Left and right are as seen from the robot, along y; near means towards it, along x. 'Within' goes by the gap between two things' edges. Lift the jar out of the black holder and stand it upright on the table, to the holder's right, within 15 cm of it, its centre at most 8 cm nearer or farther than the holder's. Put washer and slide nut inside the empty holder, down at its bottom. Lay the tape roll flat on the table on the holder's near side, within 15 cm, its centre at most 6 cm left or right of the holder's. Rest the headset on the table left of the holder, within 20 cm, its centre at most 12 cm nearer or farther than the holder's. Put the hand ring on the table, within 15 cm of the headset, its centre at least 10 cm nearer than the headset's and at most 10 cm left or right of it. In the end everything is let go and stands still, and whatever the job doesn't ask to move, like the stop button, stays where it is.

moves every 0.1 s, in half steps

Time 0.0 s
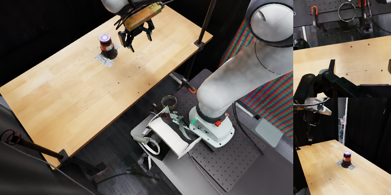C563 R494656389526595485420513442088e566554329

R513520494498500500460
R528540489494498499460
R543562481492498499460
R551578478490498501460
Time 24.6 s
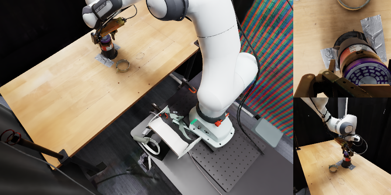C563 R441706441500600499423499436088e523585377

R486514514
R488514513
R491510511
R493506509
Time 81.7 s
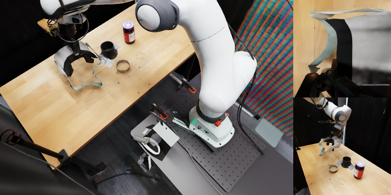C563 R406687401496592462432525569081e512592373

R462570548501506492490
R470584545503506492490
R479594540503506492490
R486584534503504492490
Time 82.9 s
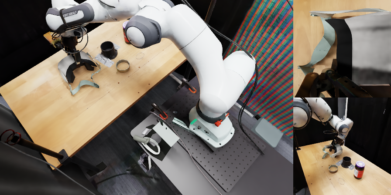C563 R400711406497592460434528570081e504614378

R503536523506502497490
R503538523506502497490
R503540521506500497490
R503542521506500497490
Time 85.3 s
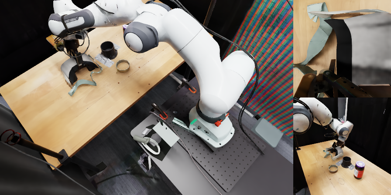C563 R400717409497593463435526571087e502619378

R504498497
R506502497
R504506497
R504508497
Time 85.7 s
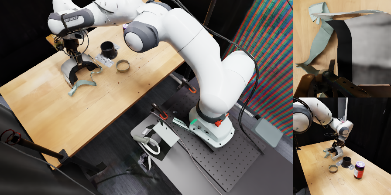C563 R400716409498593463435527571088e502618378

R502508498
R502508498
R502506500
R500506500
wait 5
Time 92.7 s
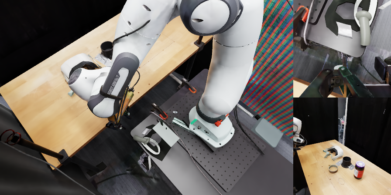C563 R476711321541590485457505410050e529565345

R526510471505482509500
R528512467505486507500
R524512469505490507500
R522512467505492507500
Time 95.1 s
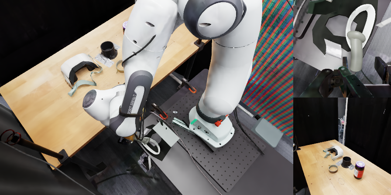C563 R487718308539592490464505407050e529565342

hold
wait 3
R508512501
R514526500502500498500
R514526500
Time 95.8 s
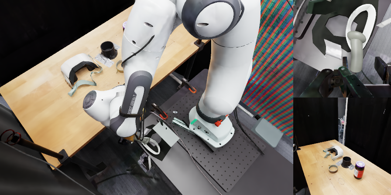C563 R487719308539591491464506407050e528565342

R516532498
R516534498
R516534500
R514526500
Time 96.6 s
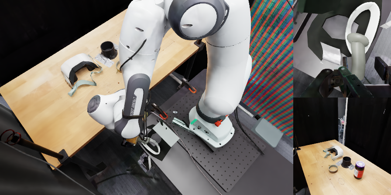C563 R490726307540591490464506407050e522570345

R514522502
R512516504
R510512503
R506508503
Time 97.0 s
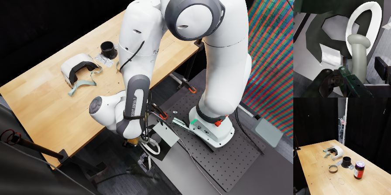C563 R491728307540591490464506407050e521571345

R505504505
R505504505
R505504505
R505502505
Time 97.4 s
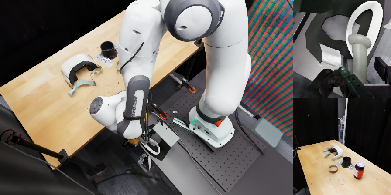C563 R491728307540591490464506407050e521571345

R504500502
R501498504
R501496504
R499496504
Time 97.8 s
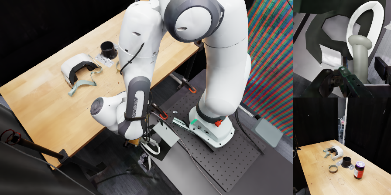C563 R491729307540591491464506407050e520571345

R499496504
R500496502
R500496502
hold
hold
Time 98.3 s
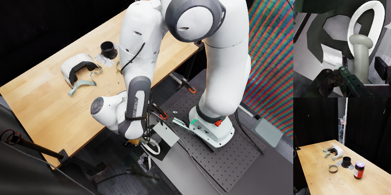C563 R491728308540591491464506407050e521570344

hold
hold
hold
R500500498500500498460
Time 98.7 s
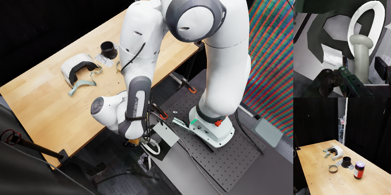C563 R491728308540591491464507407050e521570344

R500500498500500498460
R500500498500500498460
R500500500500500498463
R500500500500500498472
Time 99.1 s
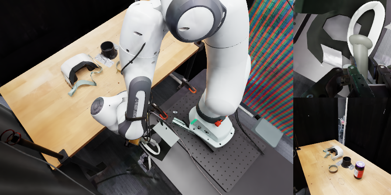C563 R491728307540591491464507407026e521570344

R500500500500500498474
R500500500500500498474
R500500500500500498474
hold
hold
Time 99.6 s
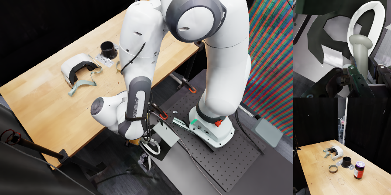C563 R492728308540591492464507407026e521570344

hold
hold
hold
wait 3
R493480507
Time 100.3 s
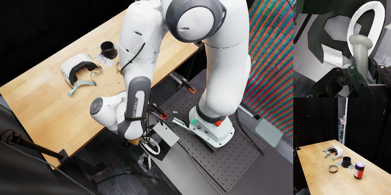C563 R491728308540591492464507407026e521570344

R488460517
R479434525
R471414535
R462408546
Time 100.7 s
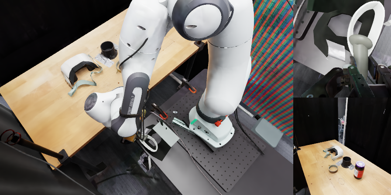C563 R487722311542591492464508407026e525568343

R457410555
R448432562
R442454563
R440472563496498503490
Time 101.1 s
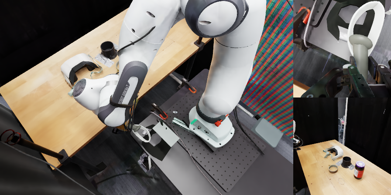C563 R480712318540591493463509407026e530564343

R435486566496496503490
R433496570496496503490
R431502568496496501490
R449506548494496501490
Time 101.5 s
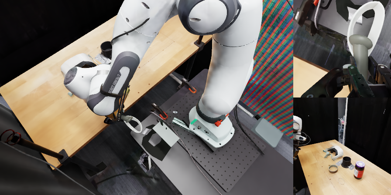C563 R469710330538592494463509407026e528566346

R448508548494496499490
R441508551494494501490
R432506560494494501490
R446506545494496501490
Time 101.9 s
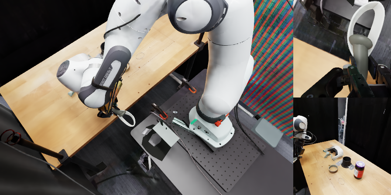C563 R461710337537593494464509407026e524569350

R445506549494496501490
R441506553494494501490
R432506562494494501490
R448506548494496501490
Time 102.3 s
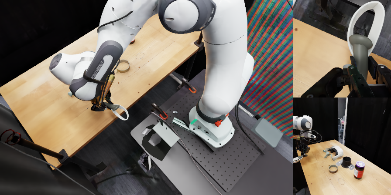C563 R453710345537593495464509407026e521573354

R445508549494496501490
R441508553494494501490
R432506560496494501490
R446506547494494501490
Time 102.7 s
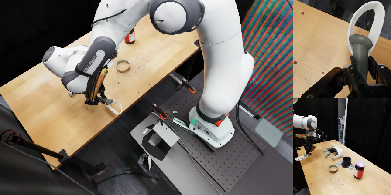C563 R444710353536593495465508407026e517577357

R443512549494496501490
R439518551494494501490
R441520551496494501490
R446530547496494501490
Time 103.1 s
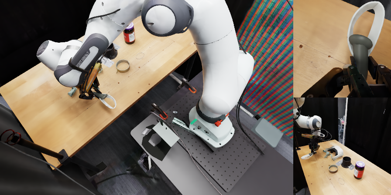C563 R437711360535593495465508407026e513583360

R453536538496494501490
R466532526494494501490
R474536517496496501490
R480534514496496499490
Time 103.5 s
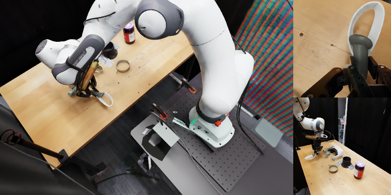C563 R432716364535594494465507406026e509588362

R482534512496494499490
R487526508496494501490
R491524507496494501490
R493522505
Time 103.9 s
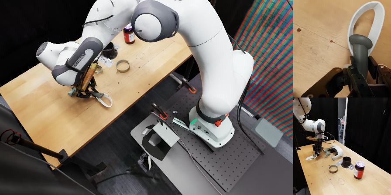C563 R431719365536593494466507406026e507592363

R493522505
R493524505
R491526505
R491524505
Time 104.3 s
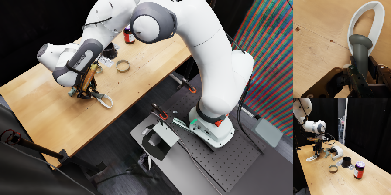C563 R431722365536593494466507406026e506593364

R491518505
R491514505
R491510505498496504490
R491508505498496504490
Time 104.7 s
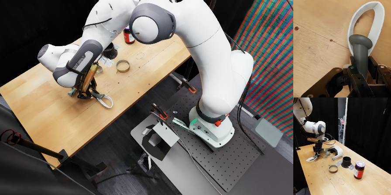C563 R431723365537593494466507406026e505594364

R492508503498496504490
R494508503
R496506501
R498504500
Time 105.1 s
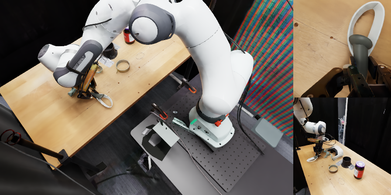C563 R430723366535593494467506406026e505594364

hold
hold
R500498498500500500528
R500498498500500500528
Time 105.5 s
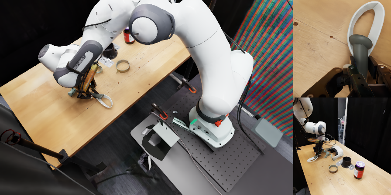C563 R430724366535593494468506406030e505595364

R500498500500500500528
R500498498500500500520
R502500498500500500511
hold
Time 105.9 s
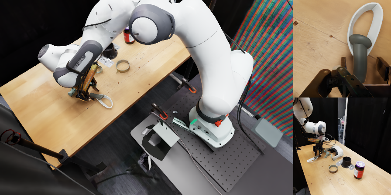C563 R430724366535593494468506406055e505595364

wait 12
R492474503
R483452504
R477420505
R475396503
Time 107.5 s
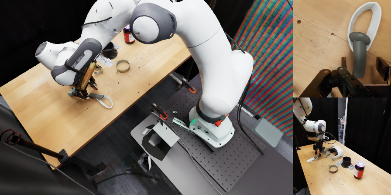C563 R428720366534594495468506406054e506593363

R511402493497500496469
R548420484495500493469
R569444483493500491472
R591466479493500491482
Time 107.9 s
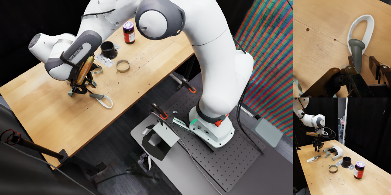C563 R431708365535593495468507405028e510586361

R604480479491500491491
R612486478491498491500
R585488483493498495500
R583488480494500497500
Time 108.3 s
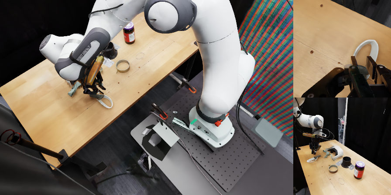C563 R443708363540591493469506405023e515580361

R585486479494500497500
R594486476494500497500
R573486481
R575484481494500499500
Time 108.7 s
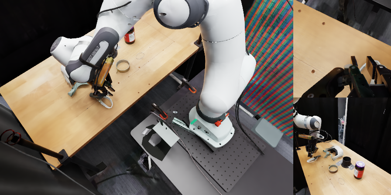C563 R455708361543590492470506405023e521575359

R581484480494498499500
R592486477494498499500
R571486481
R573484481496500499500
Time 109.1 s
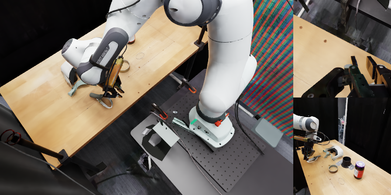C563 R468708359545589491471505404023e527570356

R577484480494500499500
R585484479494498497500
R567486484
R569486483496498499500
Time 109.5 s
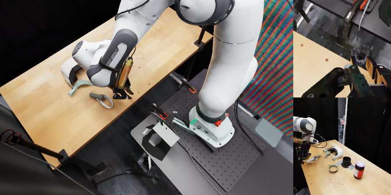C563 R480707356548587490472504404023e532566353

R573486481
R583486478494500499500
R563486484
R564484486
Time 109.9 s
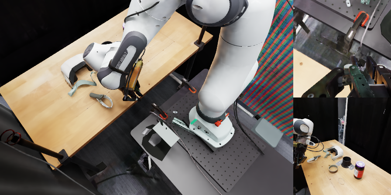C563 R491707354550586488472503404023e537562349

R569484485496498501500
R581486480496498499500
R562486486
R564490486498498500500
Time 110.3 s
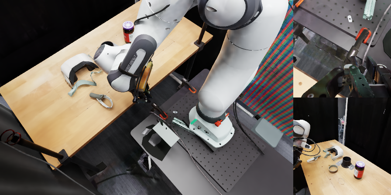C563 R503707351552584487473502404023e542559345

R567494484
R577498482496498499500
R558496487
R558504487498498500500
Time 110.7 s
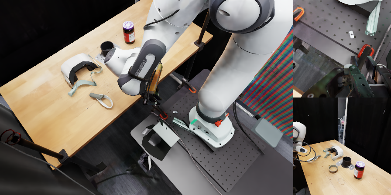C563 R514708349555583486473501404023e546558341

R560512488498498500500
R560518486
R565528484
R562536486
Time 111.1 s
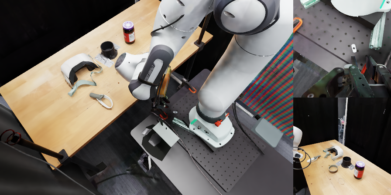C563 R524712347556582486474501403023e548557339

R541526491
R533530494
R525532497
R523534497
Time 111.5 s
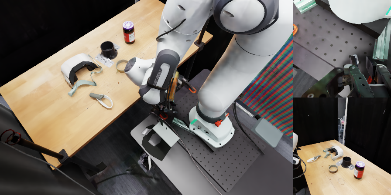C563 R533717344555582486474501403023e548557340

R516532498
R510530497
R504528501
R502526500
